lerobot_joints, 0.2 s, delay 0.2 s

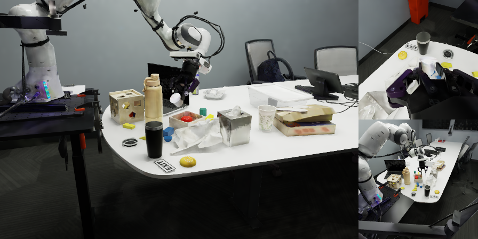R joints -19 51 15 -86 -46 97 -23, 551 -208 205, -50 -49 -72, -64 77 -8, 45. Camera 231 -1378 559, 25 90 -35, 96 -27 0
{"j1.pos": -19.4, "j2.pos": 50.8, "j3.pos": 15.5, "j4.pos": -85.7, "j5.pos": -45.8, "j6.pos": 97.0, "j7.pos": -22.9, "grip.pos": 51}

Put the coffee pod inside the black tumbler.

{"j1.pos": -16.5, "j2.pos": 54.8, "j3.pos": 11.4, "j4.pos": -82.3, "j5.pos": -49.2, "j6.pos": 86.5, "j7.pos": -28.6, "grip.pos": 6}
